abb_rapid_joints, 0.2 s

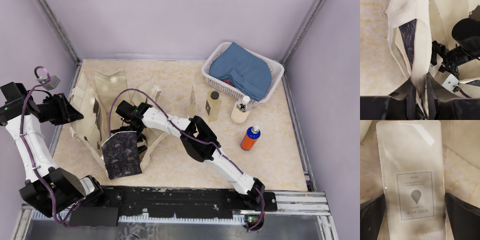R joints 59 146 128 -55 -38 -71, 210 203 33, -44 51 -74, 72 69 5, 87. L joints 35 69 74 -70 43 20, 246 347 256, 64 -38 -67, -8 -90 43, 13. Camera -159 -41 965, 48 2 -88, 2 -100 -1
T_ROB_R: MoveAbsJ [59.4,146.3,128.0,-55.4,-38.3,-70.7], vmax, fine, tool0;
T_ROB_R: g_MoveTo 87.0;
T_ROB_L: MoveAbsJ [35.1,69.2,74.3,-69.8,42.5,20.0], vmax, fine, tool0;
T_ROB_L: g_MoveTo 12.6;

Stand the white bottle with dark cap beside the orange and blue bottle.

T_ROB_R: MoveAbsJ [59.9,147.4,127.2,-54.6,-37.7,-70.9], vmax, fine, tool0;
T_ROB_L: MoveAbsJ [35.2,69.7,74.8,-69.7,42.2,20.0], vmax, fine, tool0;
T_ROB_L: g_MoveTo 0.0;
